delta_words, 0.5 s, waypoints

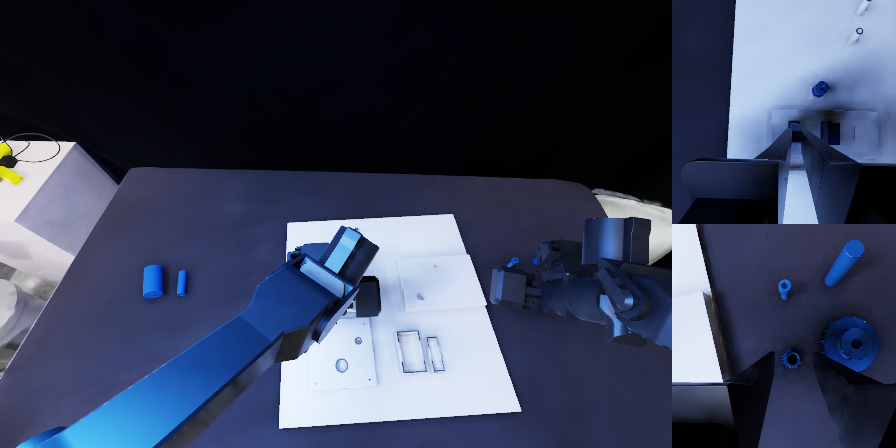R 349 506 179, 9 92 39, 98 0 -21, 35. L -31 502 175, -2 91 40, 100 0 6, 6. Camera 548, -1 84 55, 100 1 0

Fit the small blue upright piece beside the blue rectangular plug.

R right 0 tipaway 0 close 1 L down 9 tipaway 0 close 6
